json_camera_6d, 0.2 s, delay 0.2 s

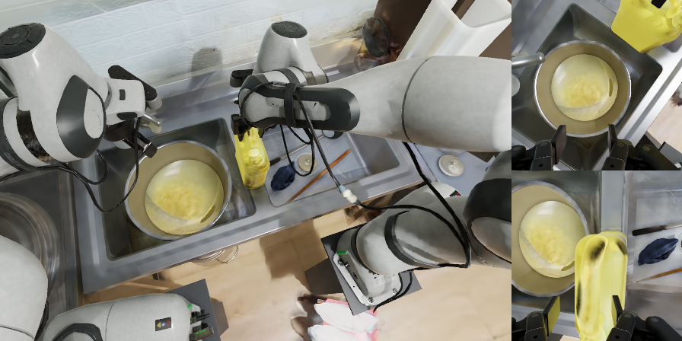R -15 -100 851, -22 47 86, 92 -19 34, 60. L -266 -55 697, 9 31 95, 81 54 -25, 49. Camera 1196, 0 -40 -92
{"right": {"position": [-0.015, -0.100, 0.851], "rotation": [-0.322, -0.863, 0.388, 0.920, -0.189, 0.343], "gripper": 0.060}, "left": {"position": [-0.266, -0.055, 0.697], "rotation": [0.585, -0.786, 0.200, 0.806, 0.538, -0.246], "gripper": 0.049}}

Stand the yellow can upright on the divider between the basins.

{"right": {"position": [0.036, -0.148, 0.781], "rotation": [-0.321, -0.866, 0.384, 0.920, -0.190, 0.342], "gripper": 0.060}, "left": {"position": [-0.266, -0.055, 0.697], "rotation": [0.586, -0.785, 0.199, 0.806, 0.539, -0.246], "gripper": 0.050}}
